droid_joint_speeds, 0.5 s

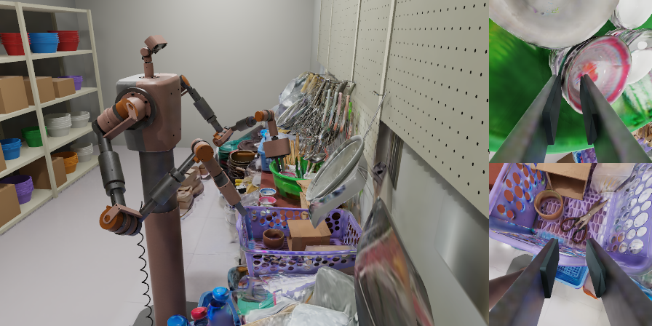R joints 124 -48 -97 -112 55 104 4, 445 -403 214, 46 18 -87, 38 -93 0, 26. L joints -123 -84 126 -92 -28 96 -104, 584 217 139, 23 -25 -94, 85 -42 32, 16. Camera 573 -1559 819, -10 93 -34, 99 10 0

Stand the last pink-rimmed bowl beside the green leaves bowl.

[0.00, 0.00, 0.00, 0.00, 0.00, 0.00, 0.00, 0.67, 0.01, 0.00, 0.00, -0.01, 0.01, 0.00, -0.02, 1.00]
